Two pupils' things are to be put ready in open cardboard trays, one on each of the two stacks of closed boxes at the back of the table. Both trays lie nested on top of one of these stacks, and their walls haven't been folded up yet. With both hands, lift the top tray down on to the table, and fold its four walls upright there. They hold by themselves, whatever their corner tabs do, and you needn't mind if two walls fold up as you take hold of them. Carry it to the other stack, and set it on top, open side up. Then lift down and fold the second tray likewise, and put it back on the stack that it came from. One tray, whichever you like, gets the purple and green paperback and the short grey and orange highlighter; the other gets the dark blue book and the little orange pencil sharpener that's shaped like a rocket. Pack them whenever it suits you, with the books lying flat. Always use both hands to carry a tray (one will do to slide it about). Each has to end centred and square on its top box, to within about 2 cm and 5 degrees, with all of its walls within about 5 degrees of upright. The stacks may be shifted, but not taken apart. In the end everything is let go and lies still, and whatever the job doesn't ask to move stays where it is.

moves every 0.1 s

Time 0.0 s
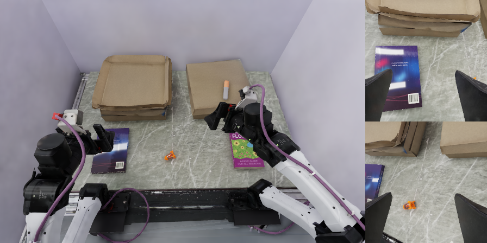C559 R535653346456542580586544524088 L433649327511536593598480496088

R504499515503502498469 L508504503501503502475
R509498529506505496469 L516509507502505504475
R512496540509506494478 L521512510504507505482
R512494542510507494500 L520509511505506504500
R512491539510506495500 L516503512506503503500
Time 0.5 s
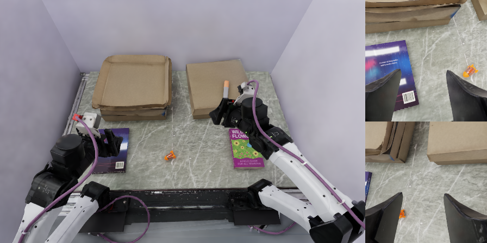C559 R538657355463544582590538520057 L442656327523540589597485481063

R512490536510506496500 L519501511506505502500
R513490536509507496500 L525503510505509501500
R513489536509508496500 L525506509504509501500
R513489536508508496500 L525506509504509501500
R514487537509508496500 L527504508505510502500
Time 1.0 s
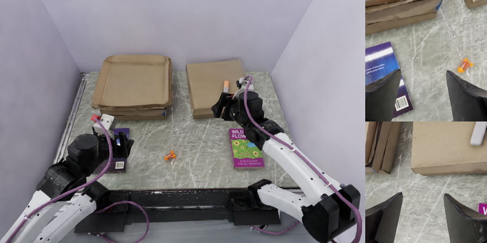C559 R542661365472545585594531514057 L452662328535542584594488467063

R515485538509508496500 L528504508505511502500
R516486542510509495500 L531507508505512503500
R518488546509510494500 L535511509505514503500
R518488545509510494500 L535510508505515503500
R519488546509510494500 L537511508506516503500
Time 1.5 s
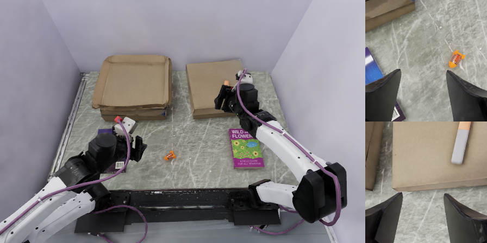C559 R547665377483546587597524506057 L463671329546547576587493451063

R520488546509510493500 L540510507506517502500
R519487544509510494500 L539507506506517501500
R520489545509510493500 L540510505505518502500
R520490546509510493500 L540510505505518502500
R520489544509510493500 L538510505505517501500
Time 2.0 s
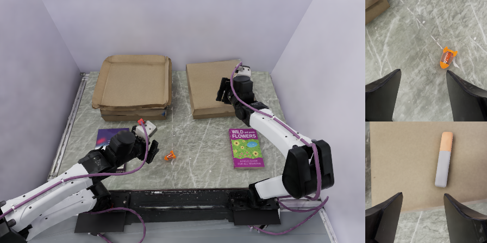C559 R552668391495545589599515497057 L476682330555554564577499436063

R521490545509510493500 L539512503504518502500
R521490543508510493500 L538512503504518501500
R520489542508510493500 L537511503504517501500
R516486532508508495500 L529502503505513499500
R513487527507507497500 L523499504504510499500
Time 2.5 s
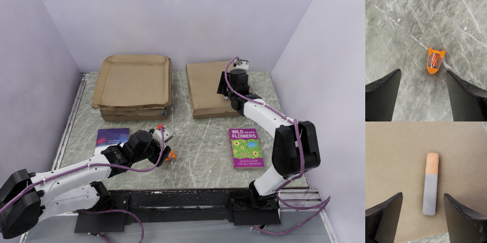C559 R557672403506544590599508489057 L485693330560561551564501423063

R511487523506506498500 L519497504504508499500
R510488525506505498500 L518499504503506500500
R510490523505505498500 L518498504502506500500
R510492519505504498500 L517493506503505498500
R509490518505504499500 L517489508504504497500
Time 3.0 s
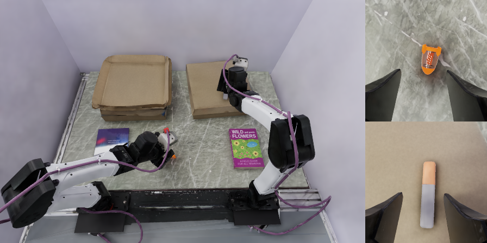C559 R558673408509544589599506487057 L487700328558567546560502420063

R509488517505504499500 L518486509504504496500
R508488518506504499500 L519485509504504496500
R508488517505504499500 L520486509504504496500
R508489515505503499500 L519485508504504496500
R508488513505503499500 L517483508505504495500
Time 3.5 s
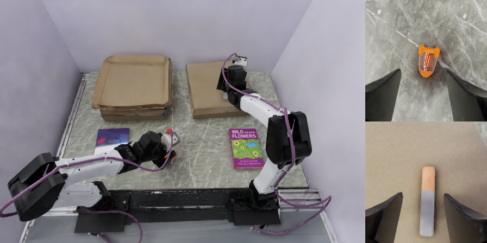C559 R558674410511543589599505486057 L488703328557570543559502419063

R508487511505503499500 L516480509506503494500
R506487510505503500500 L516478509506503494500
R506487510505503500500 L515479509506502494500
R506487510505503500500 L514479508505502495500
R506488509505502500500 L513482507505502495500
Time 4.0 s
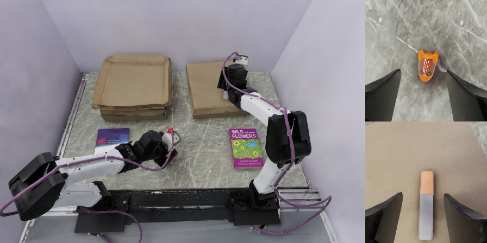C559 R559672412512541590599505484057 L491700330559568544558502418063

R504492506503501500500 L509487505503502496500
R502496503 L504494502
L501497500
L500498500
R499502499
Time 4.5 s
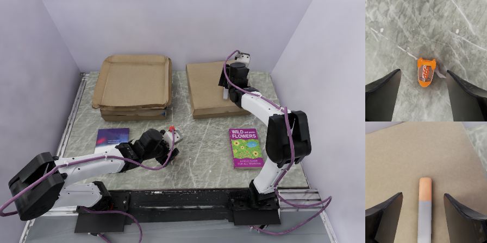C559 R560670413513539591598506483057 L493698330562565544556502417063

R499502499
R499502499
R499502499
R499502499
R499501499
R499502499
R499502499
R499502499
R499502499 L499502500
R498514497497500499500 L500513499498503504500
R497524495495500498500 L501522498496505506500
R497528494494500498500 L502527497496506507500
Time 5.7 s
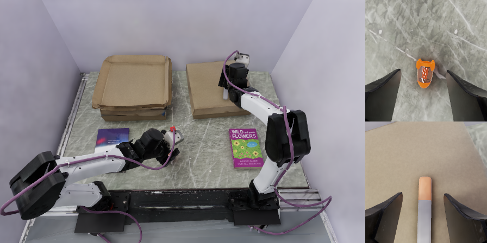C559 R560673413513541590598505483057 L493700330562567542554502416063

R498530494493500498500 L500530498495505508500
R499528493494501498500 L499526499495503507500
R499526493494501498500 L500521501496502505500
R499523493495501498500 L500517502497501504500
R499521493495500498500 L499516502498500503500
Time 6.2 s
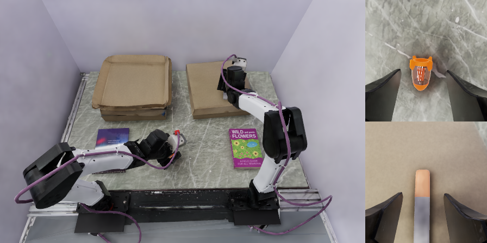C559 R561679413514545588598503483057 L493707329558573535551502414063

R498519493496500498500 L499515502498500503500
R498519493496500499500 L499515503498500503500
R498520493496500499500 L498516502497500504500
R498520494496500499500 L498516502497500504500
R498517494496500499500 L498513502498499503500
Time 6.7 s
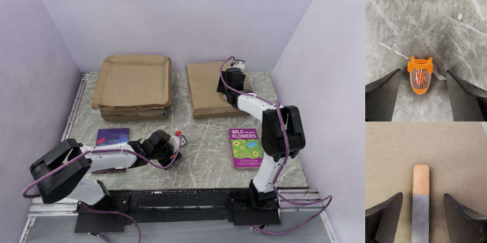C559 R561683413514548587598501483057 L493711329556576533550501414063

R498513494497500499500 L497511502
R498510494 L497508502
R498508494 L497507502
R498508494 L497508502
R498508494 L497508501
R498507495 L497507501
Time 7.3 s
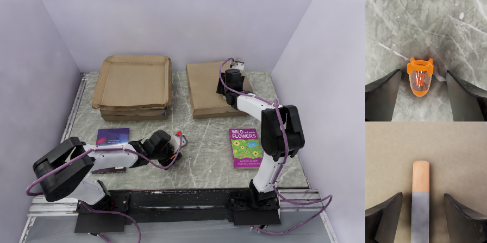C559 R560685412514549586599501483057 L493712329555576533550501414063

R499505497 L497505501
L497504501
L497503500
L497503499
L497503498
L497503498
L497503498
L497503498
L497503498
L497503498
L498503498
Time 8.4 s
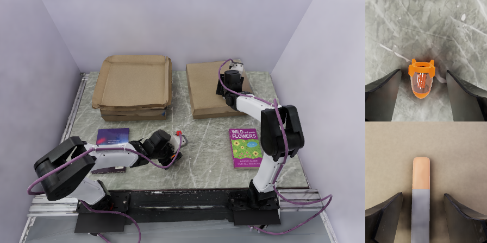C559 R560686412515549586599500483057 L494712330556576533551501414063

R500500500500500500460 L498503498499500501460
R500500500500500500460 L497503498499500501460
R500500500500500500469 L497503499499500501460
R500500500500500500493 L496503499500500502484
R499500500500500500493 L496503499499500502484
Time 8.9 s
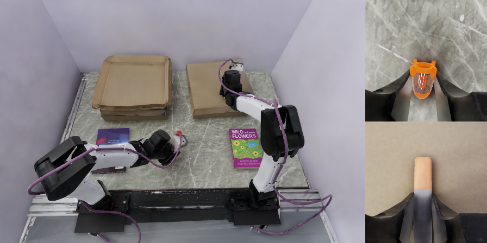C559 R560686412515549586599500483023 L494712329556576533550500414029

R500500500500500500493 L496503499499500502484
R500488497501501502490 L492490496502500500490
R500477493503502504490 L487477493504501498490
R490469492503502506490 L473472496504498498490
R480460491503501508490 L465468502505496496490
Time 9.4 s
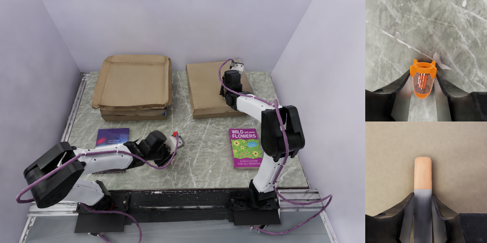C559 R560685410515550585598501482023 L488709328554576535552502414029

R477459492504501508490 L471473507505495496490
R469453497505500509490 L470481508503495497490
R466450501506500509490 L469486507502495498490
R465448502506499509490 L466486508502494497490
R461449502507499510490 L466483510504494496490
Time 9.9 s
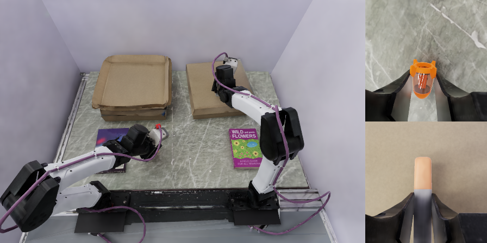C559 R547676410509549587599509485023 L472703334548575545563506423029

R461454500506499510490 L469481511505495495490
R463458500505500510490 L471482512505496495490
R461462500505499510490 L470484513505496495490
R461467501504499510490 L470485514505496495490
R460474502503499510490 L470486515506495495490
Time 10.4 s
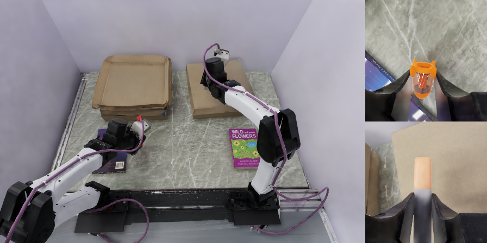C559 R531664410500544590598520490023 L455700341541573555575508434029

R459483502501499509490 L470486515506495495490
R459488501501499508490 L470486516507495496490
R460489500500499508490 L470486517507495496490
R471489499501500507490 L482487513507498496490
R471487500501500507490 L482486515508498497490
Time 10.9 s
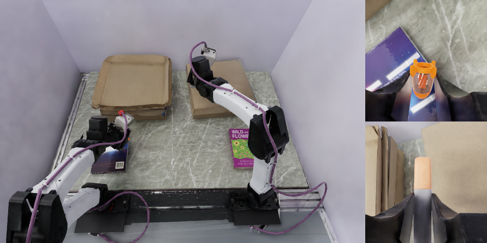C559 R516663410493543590596527494023 L439699345532572562584509446029

R470487500501500507490 L480485517508498497490
R463487502502499508490 L471485521508494497490
R468489500501499507490 L477484521508496497490
R468491499501499507490 L478481524510496498490
R468489500501499507490 L476476529512496499490
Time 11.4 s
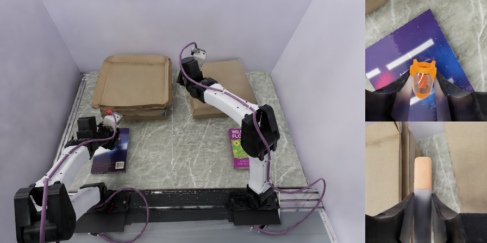C559 R503663410488542590595532497023 L427702346523574563590508457029

R463488501502499508490 L467473534513494499490
R468488500501499507490 L473471533513496499490
R467491499500499507490 L472471534514496500490
R467491500500499507490 L471472533514495500490
R463491500501499508490 L464473534513493501490
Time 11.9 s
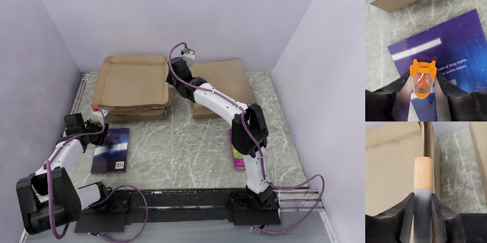C559 R490663411483540590592538501023 L413701351514574566595509470029

R470492499501499506490 L471473532513495501490
R468494497500498506490 L470472533513495502490
R466493499500498506490 L467472533513494502490
R462491501501498507490 L459473534513492502490
R470492499501499506490 L468473531512495502490
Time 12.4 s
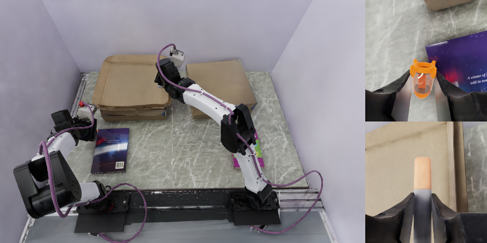C559 R477665411477538589590544505023 L399701355504573568598510484029

R473498497500498504490 L467475531512495502490
R475500498500499503490 L465476531511495502490
R477497501501499504490 L463478531510494502490
R482507501499500502490 L473490527507497499490
R489514498497500499490 L487498523504500498490
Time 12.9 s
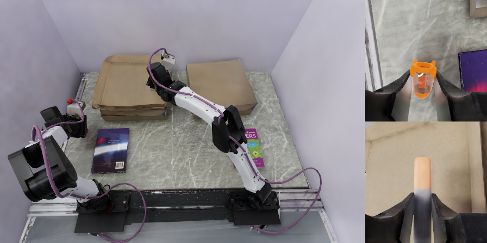C559 R468670410474539588589545507023 L388703359498574567599508493029

R494513500497500499490 L495502520503502497490
R498511500497501499490 L498502519503502497490
R499506500498501500490 L497497520505502498490
R499503500499501500490 L496494521506502499490
R498502500 L496492522506502499490
